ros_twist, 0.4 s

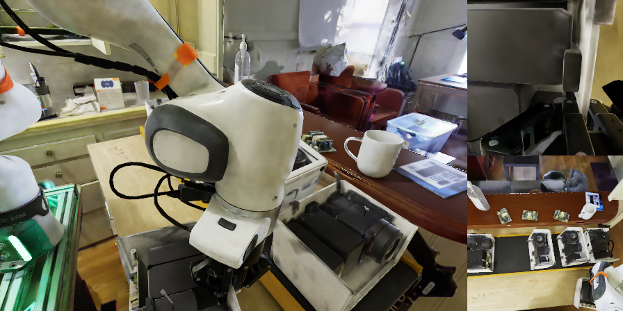R 400 -371 87, -13 1 -99, 99 -4 -13, 8. Camera 313 -607 496, 32 81 -49, 94 -35 3

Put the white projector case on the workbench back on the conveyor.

twist: {linear: {x: 0.009, y: 0.142, z: 0.170}, angular: {x: 0.00, y: 0.02, z: 0.37}}
gripper: {position: 0.000}
